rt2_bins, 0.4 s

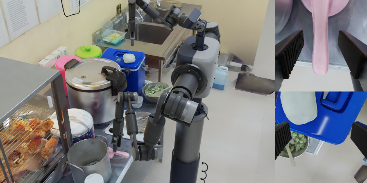R 567 -468 428, 7 -14 -99, 43 -89 15, 72. L 370 238 91, 3 17 -98, 0 -99 -17, 46. Camera -258 1454 1426, 31 -76 -56, -93 -38 0

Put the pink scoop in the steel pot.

0 128 128 128 128 128 128 1 127 131 106 128 128 128 94
